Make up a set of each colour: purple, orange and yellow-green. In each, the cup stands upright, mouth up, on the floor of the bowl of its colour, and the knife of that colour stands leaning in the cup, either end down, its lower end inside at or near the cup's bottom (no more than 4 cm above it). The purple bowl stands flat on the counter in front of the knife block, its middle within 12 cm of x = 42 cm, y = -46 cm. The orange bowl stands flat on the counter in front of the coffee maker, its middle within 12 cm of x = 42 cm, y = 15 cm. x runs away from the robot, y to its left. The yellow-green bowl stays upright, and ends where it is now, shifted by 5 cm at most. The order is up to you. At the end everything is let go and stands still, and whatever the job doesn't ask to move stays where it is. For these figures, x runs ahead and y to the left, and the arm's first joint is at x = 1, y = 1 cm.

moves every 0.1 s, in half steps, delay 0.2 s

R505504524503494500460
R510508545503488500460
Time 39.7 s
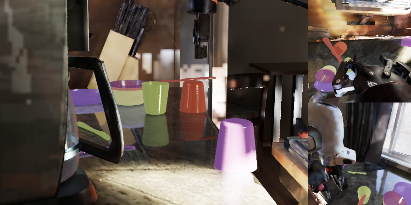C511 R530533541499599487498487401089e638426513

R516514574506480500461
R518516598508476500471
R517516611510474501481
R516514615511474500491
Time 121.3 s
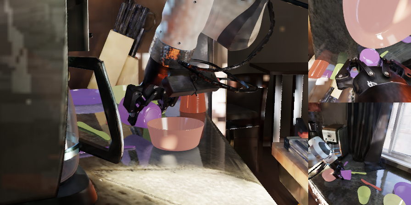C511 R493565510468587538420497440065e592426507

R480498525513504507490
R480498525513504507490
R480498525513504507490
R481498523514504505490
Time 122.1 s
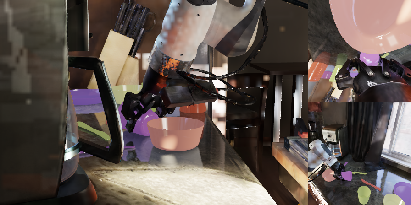C511 R492568511467585540420497441065e588428507

R488494522511504502490
R489494517509502502490
R492494512506500503490
R495494506
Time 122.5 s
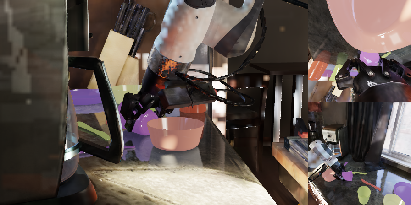C511 R491568513467584543419498441065e587428507

R497494503501500501525
R499494501501500501525
R500494500501500501525
R499494499501500501516
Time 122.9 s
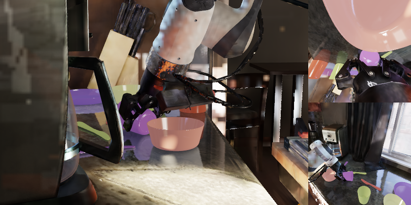C511 R491568513466583545419499441073e587428507

R499494499499500501507
R500496500
R500496503
hold
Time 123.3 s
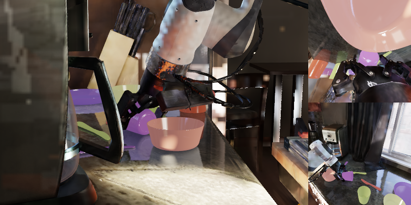C511 R490568513466583545419499442089e587428507

hold
R501496499
R501496496
R501496496
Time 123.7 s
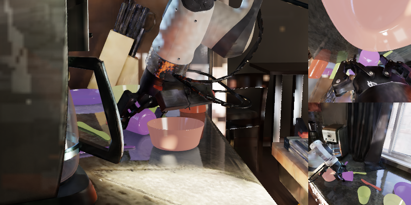C511 R490568514466583545419499442089e587428507

R501496496
hold
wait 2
R504502501
R504502501
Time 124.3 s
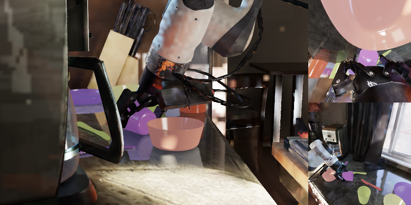C511 R490567513466583545419498442089e587428507

R504502501
R504502501
hold
hold
hold
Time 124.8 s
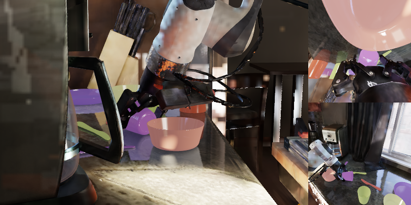C511 R491568513466583544419498442089e587428507

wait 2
R503480497
R505462494
R507450493488500489500
R508448491475500480500
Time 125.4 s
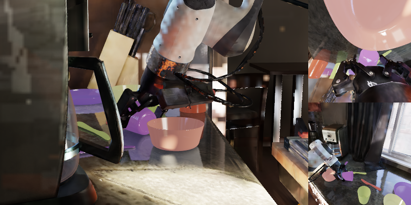C511 R490566513465583544419498441089e589427507

R506458497465500473500
R503470506459500471500
R502484510456498468500
R500494508455498466500
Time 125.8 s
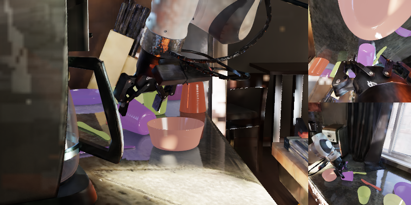C511 R491559512476592532418498442089e595426507

R493498505455498466500
R493500505456498465500
R492504500454496461500
R490508496454496458500
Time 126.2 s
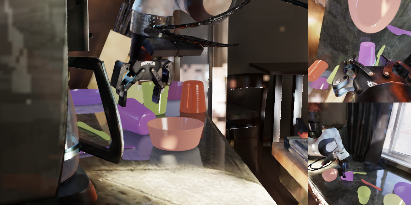C511 R491556515488599509418496443089e596425509

R486512495452496458500
R483514492450498457500
R480516492447498457500
R478516491447498457500
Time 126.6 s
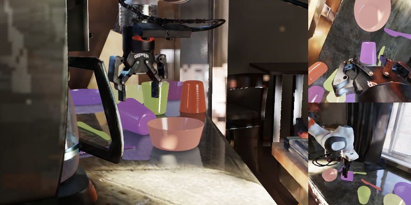C511 R492555517505599489418497443089e590427511

R477514490444498457500
R475512488444498457500
R474512487450498462500
R473510486455498466500
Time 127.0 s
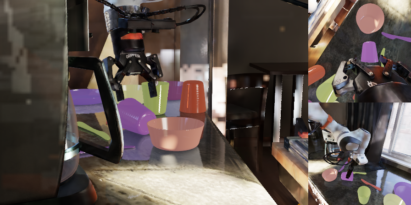C511 R491555518522592467418499443089e579432516

R475510483461498472500
R479506481464498475500
R482504481474498481500
R486502479480498487500
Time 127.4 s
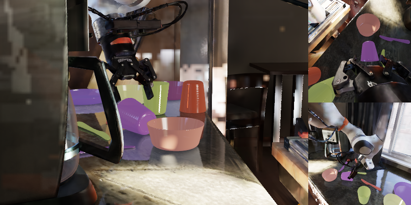C511 R490556519532582453418500443089e569439522

R488500478485498489500
R492498476487498491500
R493496475487500491500
R495498476488500492500
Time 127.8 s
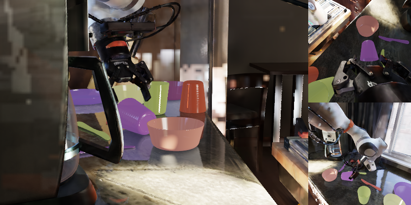C511 R489556520535580451418500443089e565442524

R495502479490500493500
R497504486493500496500
R497502492
hold
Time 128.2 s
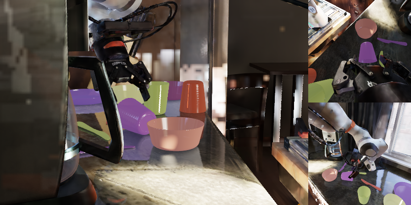C511 R488556517537576447418500443089e563444524

R500496500
R501494501
R503496500
R503498500
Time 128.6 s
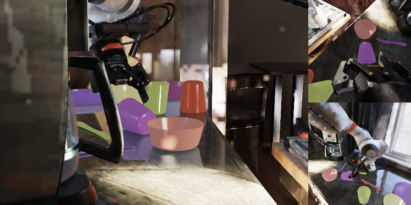C511 R488557517537575446418500443089e562445525

R504498498
R504498498
R504498498
R504498498
R504498501
R506518497
R508538494
R511556488
R509572487
R501562490
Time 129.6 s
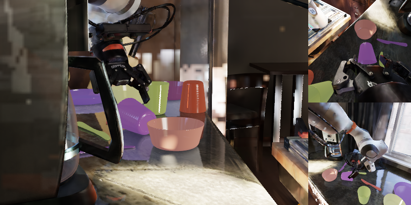C511 R489558516538575446418500443089e562445525

R497548494
R491530498
R489520500
R487518499
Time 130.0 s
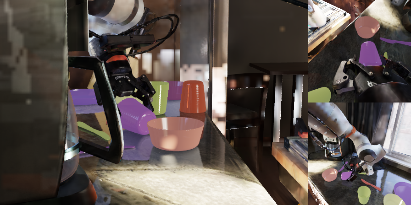C511 R491564515539574445418501443089e561446525

R489518500
R492516500503500503460
R496514499501500501460
R497510500500500500460
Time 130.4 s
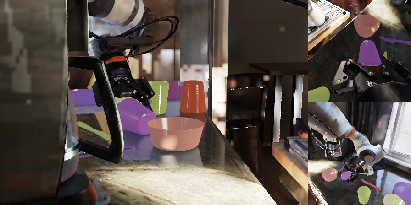C511 R490565515537575446418500443086e561446525

R499504501500500500460
R500504503500500500460
R500504503501500499460
R500504503
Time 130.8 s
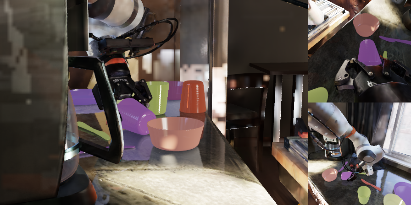C511 R489566515537576446418499443075e561446525

R500504503
R500504503
R500504503
R500484503
R502464504
R507432534513508507490
R514402562523518513490
R522388580530522517490
R535388583533524517490
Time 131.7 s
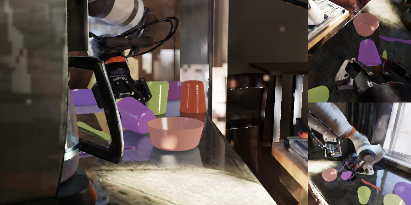C511 R488563518534578447417499445075e564444524

R544402579535524516490
R548416574536522514490
R550428576536522511490
R549432577537522510490
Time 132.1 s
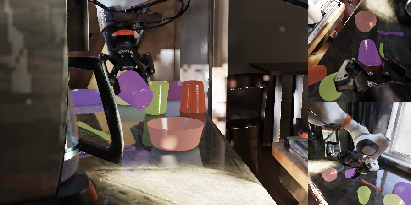C511 R489549531519588456411497455075e575435522

R547436582537524510490
R546436583536524508490
R547440584536524508490
R546442586536524508490
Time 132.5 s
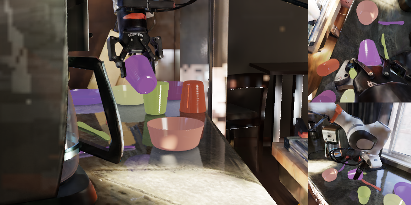C511 R491542541510594467407497464075e585430519

R546446589537524507490
R546450591537524507490
R545454593538524505490
R545458593537524504490
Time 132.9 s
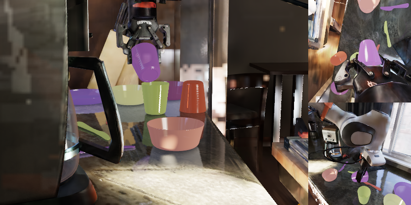C511 R495535556502599484403498475075e595426517

R544462594537524504490
R544466594537524504490
R544472597538524503490
R544476597538524503490
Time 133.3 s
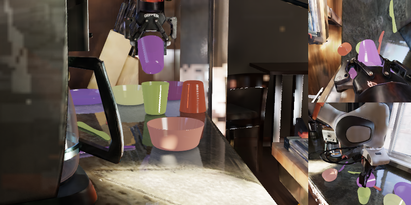C511 R499532571498600500401498486075e600425517

R541480597537524501490
R541484597537524501490
R539490599538524500490
R539494599538524500490
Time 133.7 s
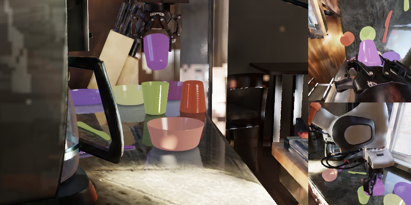C511 R503531585498598517400499497075e602425517

R537502599538524500490
R532508601537522498490
R528516602537522496490
R525522602537522496490
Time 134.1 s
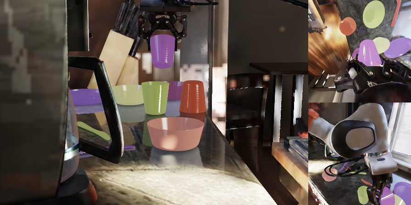C511 R508531599501594534400498508075e601425518

R523526602538524494490
R517524600537522496490
R508514580528516496490
R503510573525514496490
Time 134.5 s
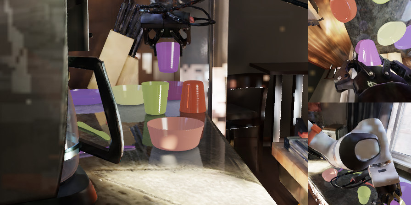C511 R513537612509587548402500519075e596426521

R503504568524512498490
R503502565524512498490
R502496551518510498490
R501494547515508498490
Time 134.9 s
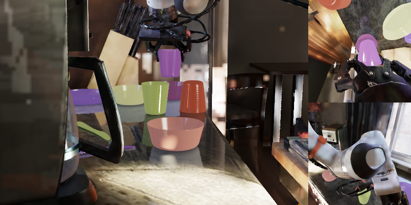C511 R514541619513582555403499524075e591428525

R500492544515506498490
R503490544517506496490
R505492542517506496490
R504492539515506495490
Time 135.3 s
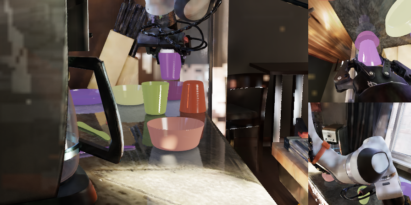C511 R515543623515580558404499527075e588430526

R503490538514508497490
R503490538515508495490
R503486532514506497490
R504482528513504495490
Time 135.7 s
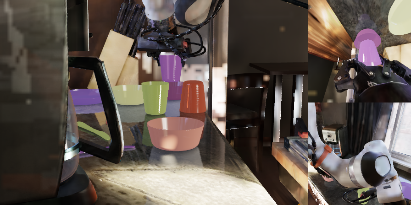C511 R515545626517578560404498529075e586431528

R504480522511504497490
R502476521510504495490
R502476521510502495490
R504476520510502495490
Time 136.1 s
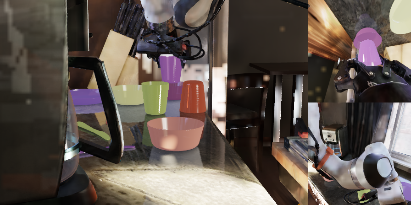C511 R515545627517577561405498530075e585432528

R502482515508502497490
R500488508
R500496503
hold
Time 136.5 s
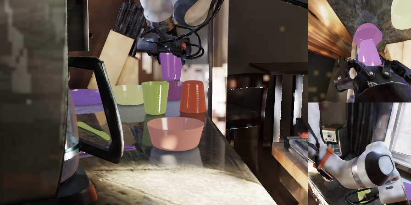C511 R516543629519575564405498531075e585432528

hold
hold
hold
hold
